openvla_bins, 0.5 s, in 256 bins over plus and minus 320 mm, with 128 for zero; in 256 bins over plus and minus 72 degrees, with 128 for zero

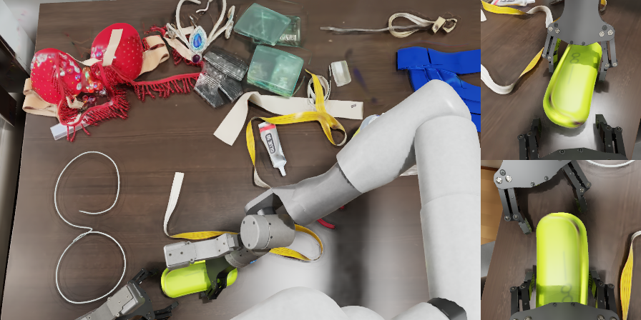R -78 236 1082, -49 45 75, -22 -89 39, 72. L -158 265 1077, 71 -28 65, 55 79 -26, 72. Camera 1125, 0 -32 -95

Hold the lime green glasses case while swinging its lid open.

128 128 128 128 127 128 255 132 126 130 128 128 128 246
